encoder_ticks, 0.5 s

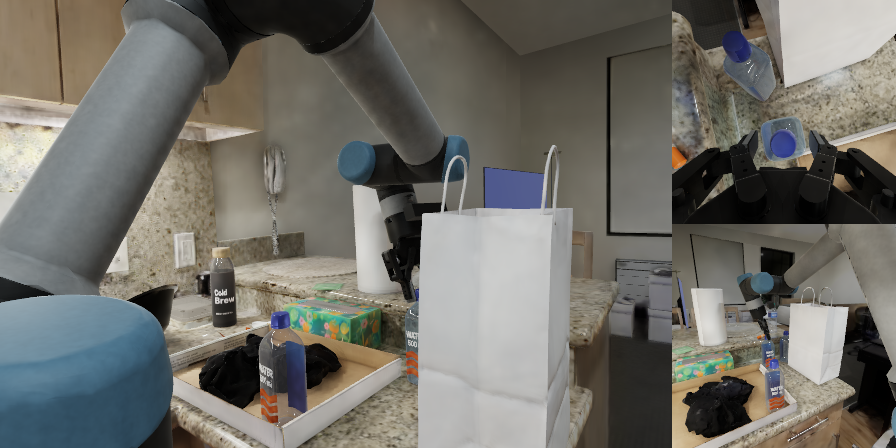R joints -174 -58 84 -108 -109 113, 635 122 176, -10 -33 -94, -96 26 1, 58. Camera -61 -257 364, 76 65 -6, 65 -76 -3
68,1389,3005,814,812,3329,58

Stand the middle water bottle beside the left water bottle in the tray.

69,1389,3006,812,811,3324,10
